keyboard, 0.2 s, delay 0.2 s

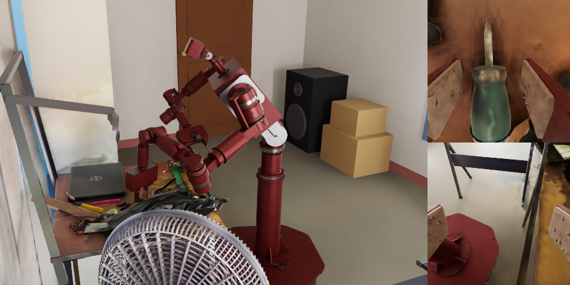R -58 763 1951, 47 56 -69, -85 6 -52, 74. L -306 848 1644, -11 99 9, 60 0 80, 40. Base. Head 0 63. Camera 876, 0 34 94, 100 0 0

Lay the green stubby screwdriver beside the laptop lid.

L> x4
